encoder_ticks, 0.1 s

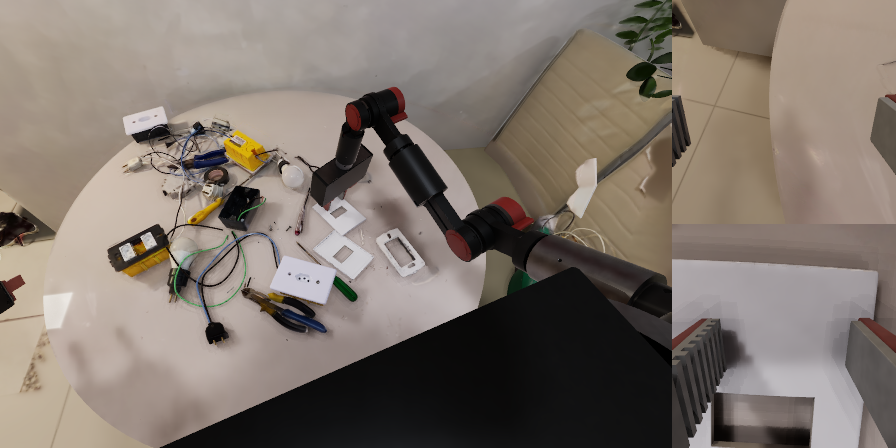R joints 148 -92 -101 -52 11 97 -10, 587 -217 21, 19 8 -98, 36 -93 0, 44. L joints -91 -81 96 -132 -3 83 -11, 541 448 131, 76 -1 -65, -1 -100 1, 70. Torso joints 554. Base. Head -22 55. Camera 104 -25 658, 53 -22 -82, -38 -93 0
3730,1001,903,1461,2171,3156,1929,44,1018,1131,3138,542,2018,2991,1928,70,554,0,0,2048,1798,2673

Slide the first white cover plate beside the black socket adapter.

3740,1004,906,1484,2173,3142,1922,44,1018,1131,3138,542,2018,2991,1928,70,554,0,0,2048,1798,2671
